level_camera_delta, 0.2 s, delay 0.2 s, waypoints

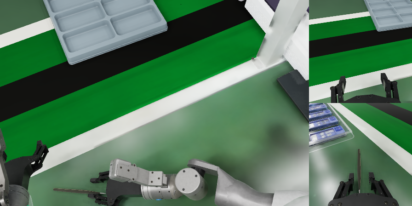R -152 844 201, -93 36 6, 6 0 100, 31. L -284 678 242, -22 55 81, 96 -4 29, 72. Camera 873, 0 88 47, 100 0 0

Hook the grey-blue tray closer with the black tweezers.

R495507497500500500499
